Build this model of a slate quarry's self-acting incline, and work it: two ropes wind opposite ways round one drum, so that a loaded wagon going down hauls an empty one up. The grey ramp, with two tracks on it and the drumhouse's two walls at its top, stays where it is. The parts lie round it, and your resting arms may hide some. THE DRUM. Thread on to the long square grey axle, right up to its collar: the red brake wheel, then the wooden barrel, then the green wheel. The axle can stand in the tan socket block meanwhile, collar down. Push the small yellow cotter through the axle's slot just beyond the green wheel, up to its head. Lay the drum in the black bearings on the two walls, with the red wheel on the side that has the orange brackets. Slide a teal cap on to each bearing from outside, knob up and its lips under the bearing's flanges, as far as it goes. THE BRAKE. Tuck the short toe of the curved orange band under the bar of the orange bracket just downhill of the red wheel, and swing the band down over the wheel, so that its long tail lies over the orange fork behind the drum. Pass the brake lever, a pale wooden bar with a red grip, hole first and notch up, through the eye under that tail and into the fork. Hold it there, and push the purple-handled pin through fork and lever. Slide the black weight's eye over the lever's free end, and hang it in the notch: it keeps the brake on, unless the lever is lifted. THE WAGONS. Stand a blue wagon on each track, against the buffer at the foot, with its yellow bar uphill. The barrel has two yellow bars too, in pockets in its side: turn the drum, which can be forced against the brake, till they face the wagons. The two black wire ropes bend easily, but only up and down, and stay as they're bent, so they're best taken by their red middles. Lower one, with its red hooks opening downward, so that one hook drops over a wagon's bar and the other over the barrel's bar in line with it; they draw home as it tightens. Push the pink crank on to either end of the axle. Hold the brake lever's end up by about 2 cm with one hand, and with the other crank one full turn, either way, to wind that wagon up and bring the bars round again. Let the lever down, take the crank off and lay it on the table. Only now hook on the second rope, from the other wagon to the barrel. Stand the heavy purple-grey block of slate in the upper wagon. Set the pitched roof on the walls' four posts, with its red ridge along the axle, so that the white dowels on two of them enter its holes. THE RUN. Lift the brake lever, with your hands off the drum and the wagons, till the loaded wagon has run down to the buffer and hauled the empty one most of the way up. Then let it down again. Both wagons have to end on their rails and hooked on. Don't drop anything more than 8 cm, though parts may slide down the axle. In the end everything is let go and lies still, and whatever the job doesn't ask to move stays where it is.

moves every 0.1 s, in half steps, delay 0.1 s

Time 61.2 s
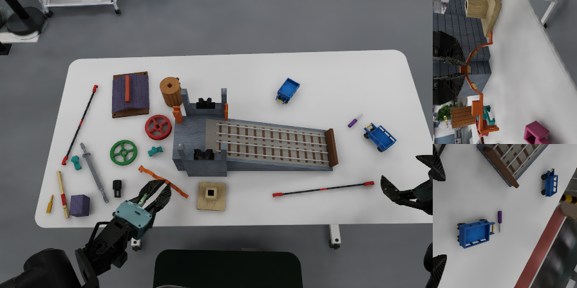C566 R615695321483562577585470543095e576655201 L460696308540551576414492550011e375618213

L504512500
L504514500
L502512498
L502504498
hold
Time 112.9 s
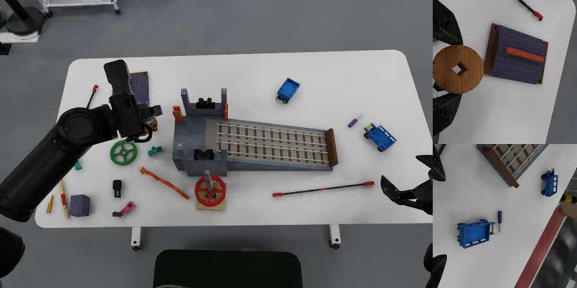C566 R615695321483562577585470543095e576655201 L439689357486586548596500528064e398626261

L500490504
L498494502
L498496502
L498496502
L498496502
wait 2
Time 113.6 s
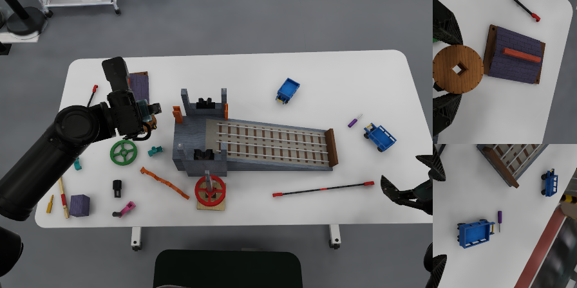C566 R615695321483562577585470543095e576655201 L439688358486586548596500528064e397625261

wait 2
L509478493500506498490
L519458485502512494490
L530428478505518492490
L536412468505524490490
L540402467507526490490
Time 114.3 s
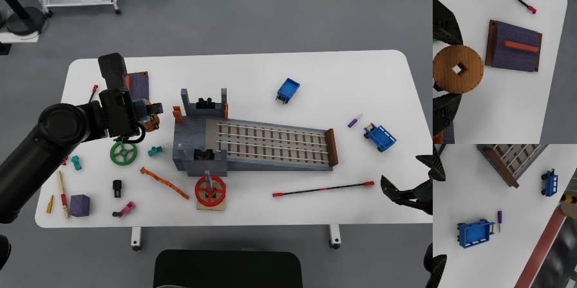C566 R615695321483562577585470543095e576655201 L444678353495586550598495518064e393622260

L541402465509526493490
L549406459506528494490
L553408458506528494490
L559412456506530494490e481456507
L562416452506530496490e485454511
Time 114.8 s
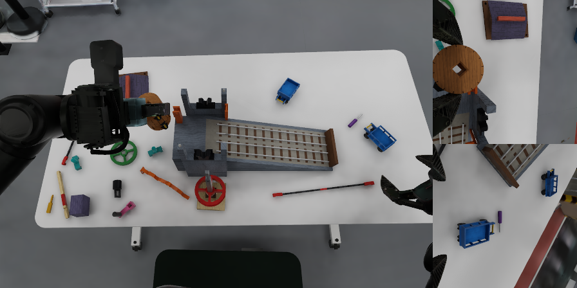C566 R615695321483562577585470543095e576655201 L455656344512584553599489495064e387615258

L564426444506532500490
L569434439506536500490
L562452444504532502490
L552466452502528502490e503468518
L550474451502526502490e501464516
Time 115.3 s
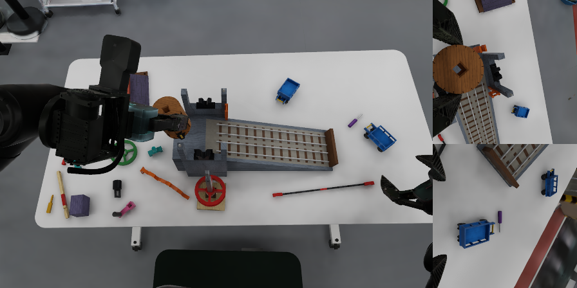C566 R615695321483562577585470543095e576655201 L473637328530581550592488464064e386606262

L542480449502526504490
L544488443500528506490
L542492451500526504490
L539498453500524506490e511476519
L533504454499522508490e509472519
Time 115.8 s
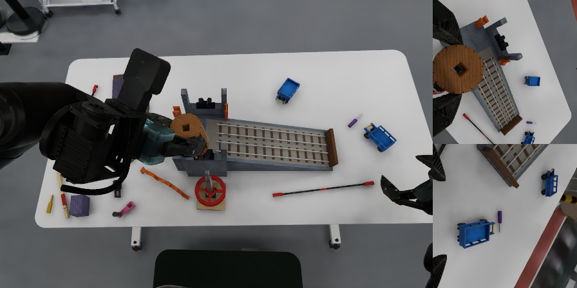C566 R615695321483562577585470543095e576655201 L483633315538582543582492443064e388601266

L529504458500522506490
L520504473500514504490
L514510479500510504490
L514514479500512506490e505484510
L513516481500512506490e505480510
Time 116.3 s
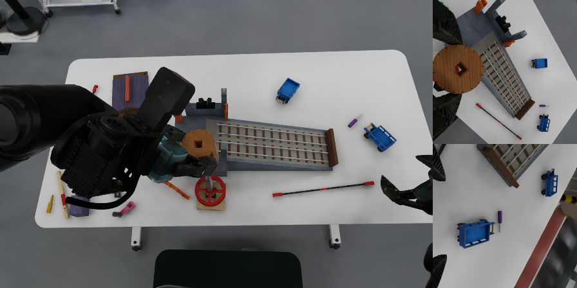C566 R615695321483562577585470543095e576655201 L489635307540584537573496432064e391597270

L507510488500508506490
L507510490500506504490
L507512492500506504490
L505514492500506504490
L505516492500506504490
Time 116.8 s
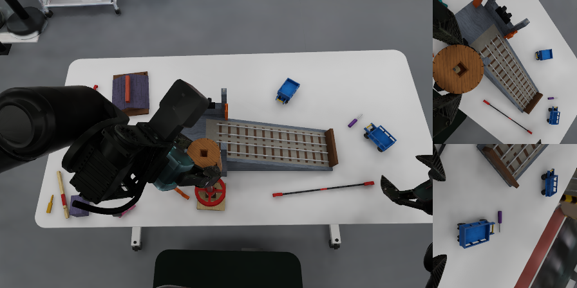C566 R615695321483562577585470543095e576655201 L491637304539586534568499427064e392595271

L502512496e502486504
L502508498e500486502
hold
hold
hold
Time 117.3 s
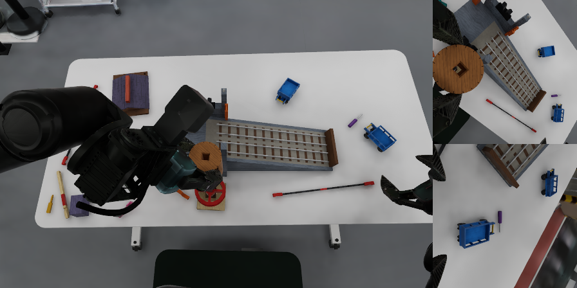C566 R615695321483562577585470543095e576655201 L491639303538586533566499425064e392594272

L498512502
L496522502500500502490
L498526498
L500524496
L500522494
L500524494
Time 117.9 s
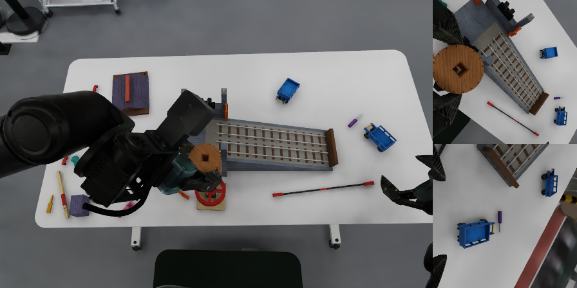C566 R615695321483562577585470543095e576655201 L491643304537586534567500426064e392596271

L500534496
L500544496
L498542496
L498534494
L498528496
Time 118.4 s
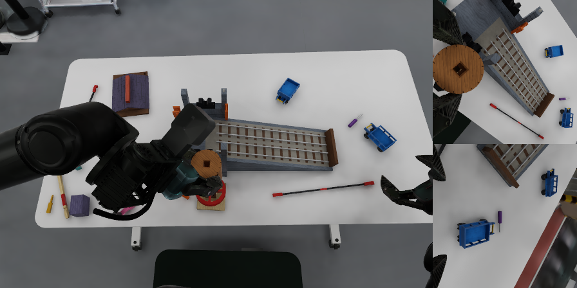C566 R615695321483562577585470543095e576655201 L491651304538586534567500425064e392600270

L500526496
L500538496
L498552496
L498562494
L497564492
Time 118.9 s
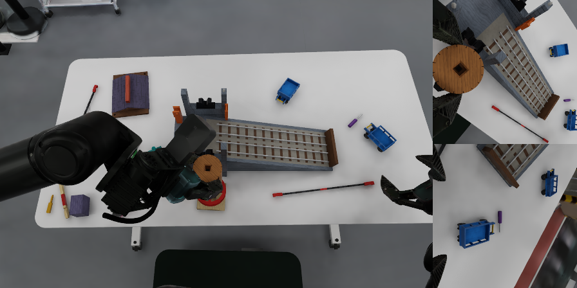C566 R615695321483562577585470543095e576655201 L491660304538586534566501425064e391606268

L497550492
L496540494
L498536496
L498534496
L498528496
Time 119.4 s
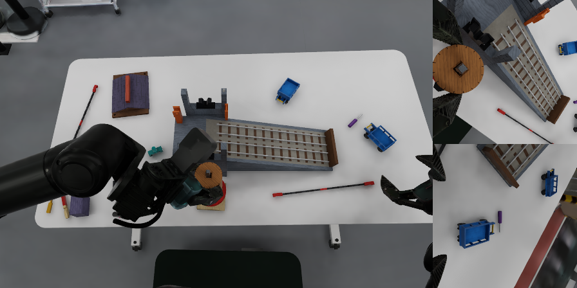C566 R615695321483562577585470543095e576655201 L491671303538586534566501425064e391611265

L498522498
L498520496
L498518498
L498520498
L498520498
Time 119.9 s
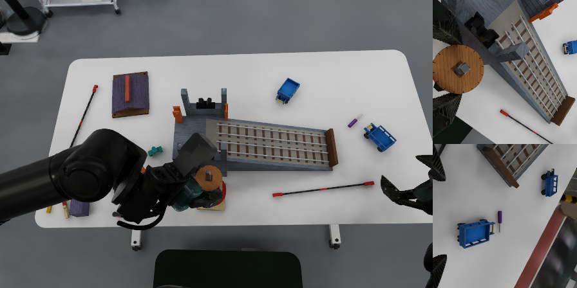C566 R615695321483562577585470543095e576655201 L491675303538586534566500425064e391613264

L498516498
L498508498
L500504498
L500504498
L498504498
L498504498
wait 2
L500502498498500500514
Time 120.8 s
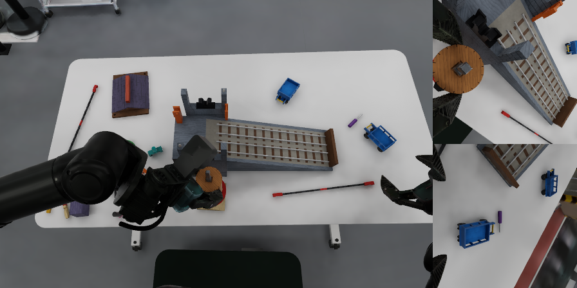C566 R615695321483562577585470543095e576655201 L491677303538586534567500425064e391614263

L500502498498500500513
L500500498500500500511
L500500498500500500505
hold
hold
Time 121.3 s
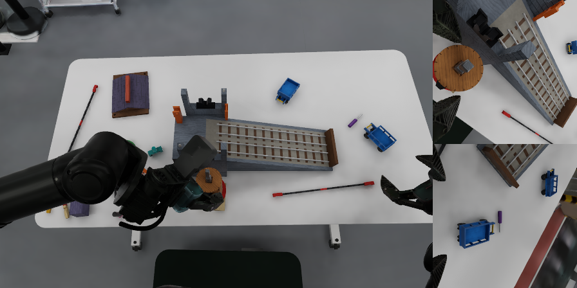C566 R615695321483562577585470543095e576655201 L491678303537587533567500425075e391614263

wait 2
L492480493
L483458485
L465444491498496500500
L448442498496492500500
L435466517496488502520
L432492529496486504520
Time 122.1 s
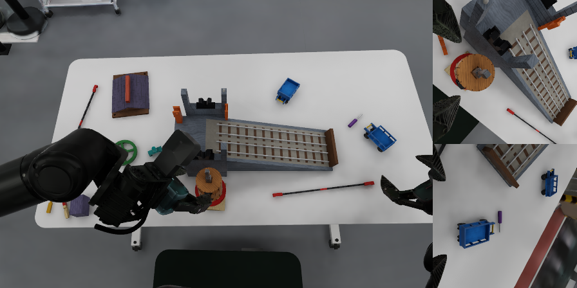C566 R615695321483562577585470543095e576655201 L482668300536588531569497428077e385607260

L429506533496484504515
L456502523498490502507
L456508525498490504500
L448516528496488504500
L435522538496484506500
